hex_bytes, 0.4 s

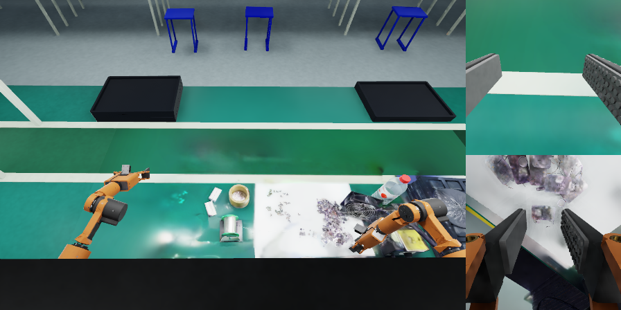R 477 902 224, 0 100 -1, 72 0 69, 34. L -397 798 502, -1 66 75, 100 -1 1, 72. Base. Camera 925, 0 81 59, 100 0 0

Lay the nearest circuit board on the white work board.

8117DB83A8018067ED856800800800800800800007800800800
